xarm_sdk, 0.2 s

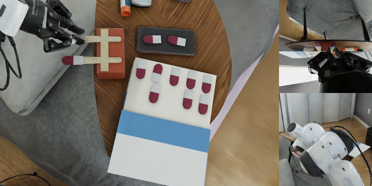R 590 -313 48, 10 -63 -77, 99 14 1, 25. Camera 299 -480 629, 27 0 -96, 10 -99 3
arm.set_servo_cartesian([589.7, -312.8, 47.5, 179.2, 39.4, 97.6])
arm.set_gripper_position(237)

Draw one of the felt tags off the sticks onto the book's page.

arm.set_servo_cartesian([588.4, -312.7, 46.8, 179.5, 39.0, 97.8])
arm.set_gripper_position(0)
